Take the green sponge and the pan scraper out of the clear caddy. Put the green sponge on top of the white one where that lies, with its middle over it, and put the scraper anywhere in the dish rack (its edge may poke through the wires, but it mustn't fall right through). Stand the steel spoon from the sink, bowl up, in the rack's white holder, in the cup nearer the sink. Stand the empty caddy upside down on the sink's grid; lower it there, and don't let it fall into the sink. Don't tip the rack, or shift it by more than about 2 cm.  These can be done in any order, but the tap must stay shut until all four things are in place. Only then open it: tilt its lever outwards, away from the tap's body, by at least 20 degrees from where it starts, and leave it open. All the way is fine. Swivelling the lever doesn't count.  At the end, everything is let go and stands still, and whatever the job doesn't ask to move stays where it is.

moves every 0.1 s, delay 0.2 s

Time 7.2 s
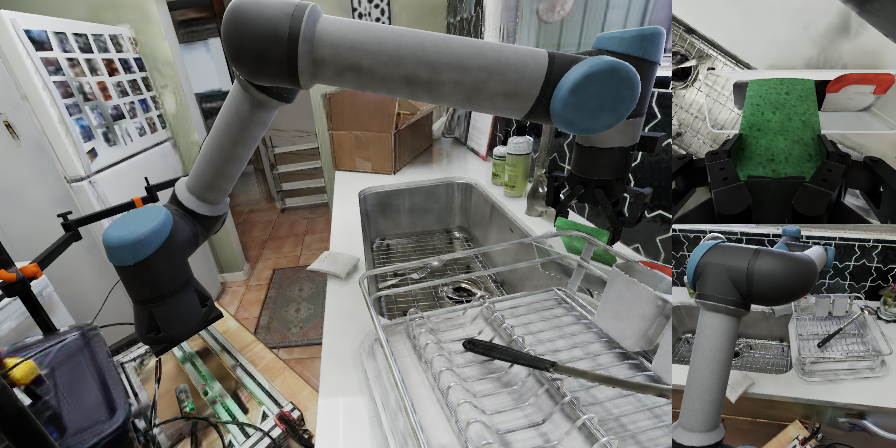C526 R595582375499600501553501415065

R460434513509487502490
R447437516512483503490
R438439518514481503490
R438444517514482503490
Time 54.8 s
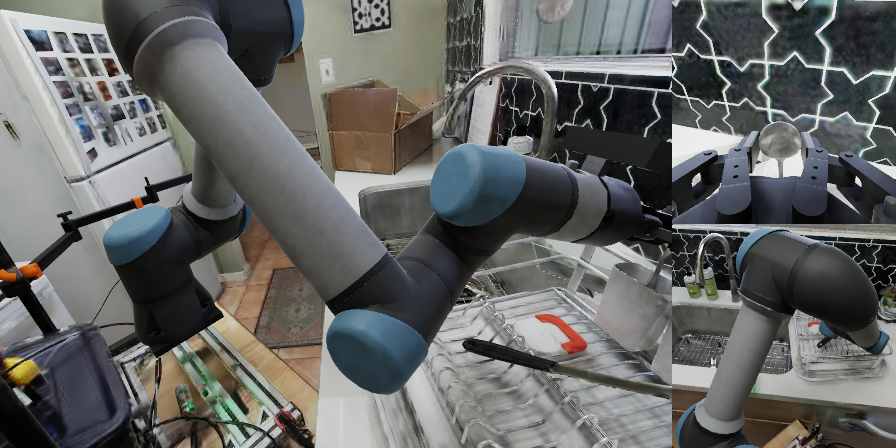C526 R591560337590539520521500402037

R499501500500500500523
R499500500500500500523
R500500500500500500509
hold
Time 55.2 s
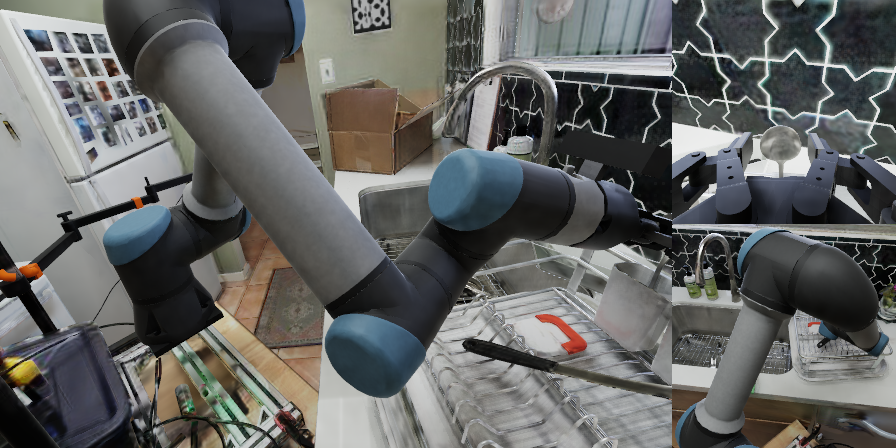C526 R591561337590539520521500402055

hold
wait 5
R497492499500500500506
R494486498500500500506
R488473497500500500516
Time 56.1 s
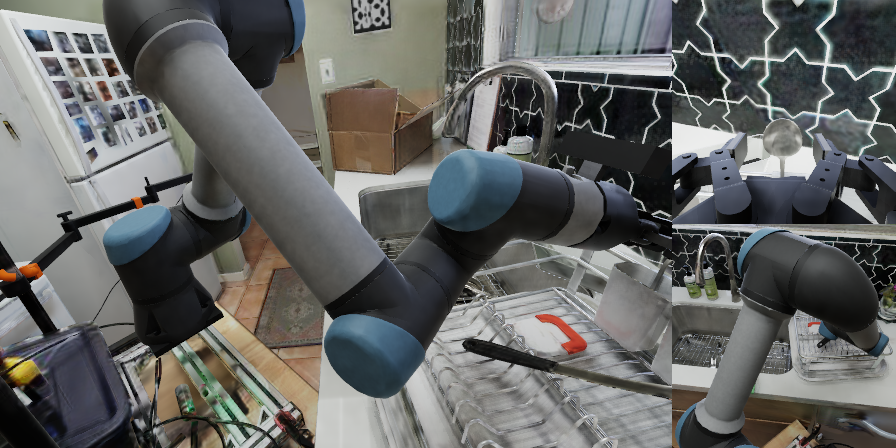C526 R591561337590539520521500402060

R482462496500500500516
R478456498497499501522
R476454500495499501519
R476457506489498502515
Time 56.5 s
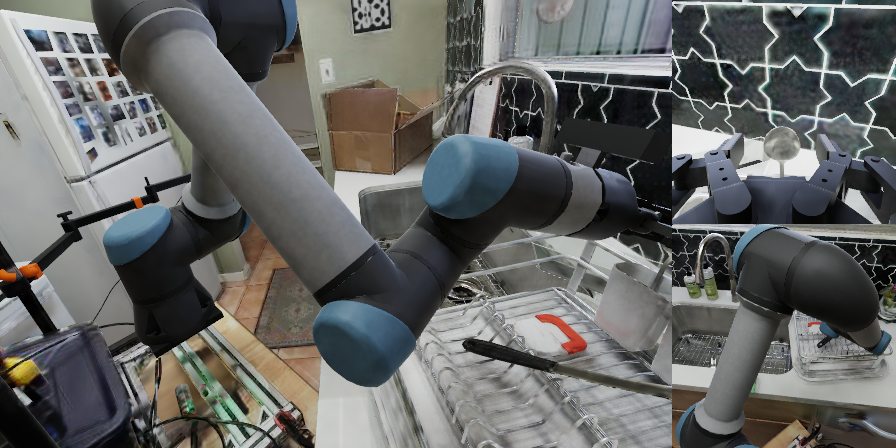C526 R589556336590539520521500402068

R476461510485497503510
R477466516479496504505
R478470520476495505500
R479473524473495505500
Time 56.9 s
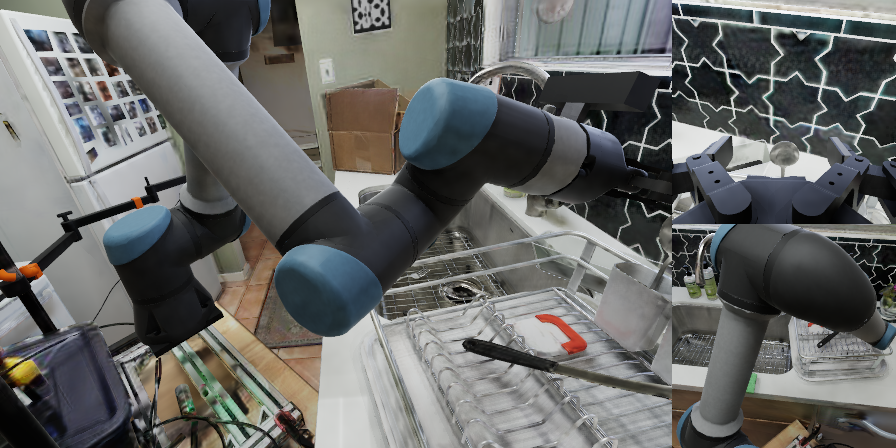C526 R583546337589542518523493403085

R480474527471494506500
R480476528470494506500
R480476528469494506500
R480476528469494506500
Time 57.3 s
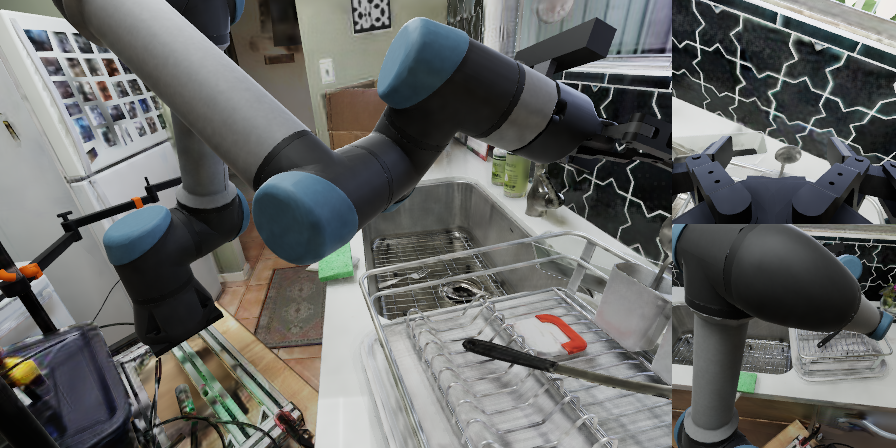C526 R579539342586549512527474407085

R480476528469494506500
R480476528469494506500
R480477528469494507500
R480477528469494507500
